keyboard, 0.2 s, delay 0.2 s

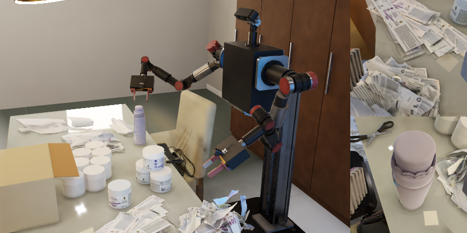R -205 680 2164, -5 65 -76, -100 -1 6, 70. L 131 706 1329, -79 58 -18, -21 1 98, 69. Camera 941, 0 34 94, 100 0 0

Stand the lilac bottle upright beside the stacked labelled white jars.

R> a2 f19 s9
